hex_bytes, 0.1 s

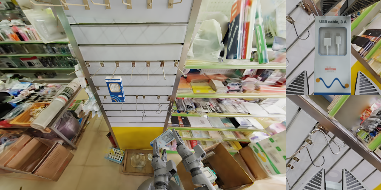R 224 683 365, -18 14 97, 63 78 0, 33. L 113 755 295, 13 35 93, 66 67 -34, 96. Camera 1901, -1 66 75, 100 1 0

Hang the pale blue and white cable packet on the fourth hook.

800800800800800800C577FD80185F800800800347
